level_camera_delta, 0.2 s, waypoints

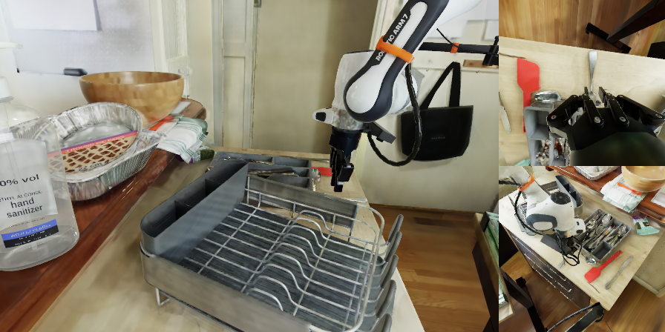R 254 403 754, 0 100 -1, 1 -1 -100, 28. Camera 451, 1 43 90, 100 -3 0

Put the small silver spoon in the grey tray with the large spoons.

R500498497500500501501
